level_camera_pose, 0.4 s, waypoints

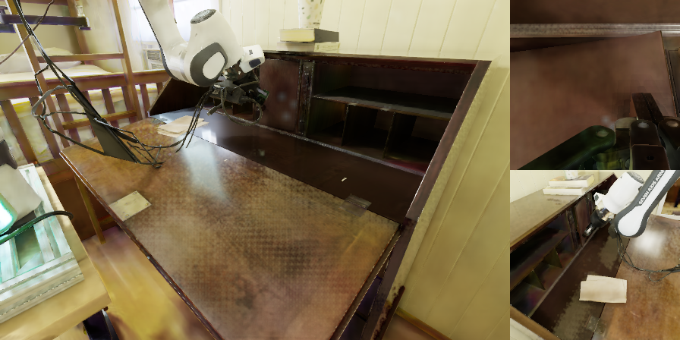R 24 221 867, 44 77 47, -73 0 69, 0. Camera 286, 0 48 88, 100 0 0
R506555467544577547427500569000

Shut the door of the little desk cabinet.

R511557472545575549427500569000
